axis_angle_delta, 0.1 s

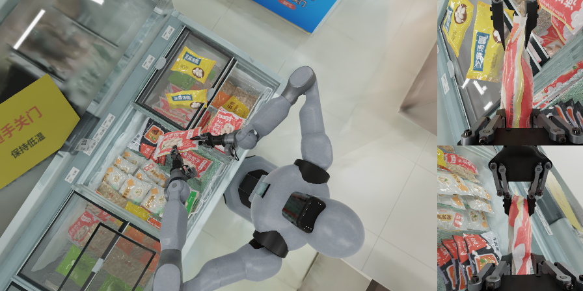R 492 -33 509, 80 45 -40, 57 -37 73, 27. L 551 38 499, 52 -52 -68, -57 38 -73, 27. Camera 320 21 1627, 4 -9 -99, -85 -52 2

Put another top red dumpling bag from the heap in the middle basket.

right position: 0.0 0.0 -0.1; rotation: -0.09 1.00 -0.01 0.5; gripper: 6.6
left position: 0.0 -0.1 0.0; rotation: 0.07 0.78 -0.62 0.1; gripper: 0.0
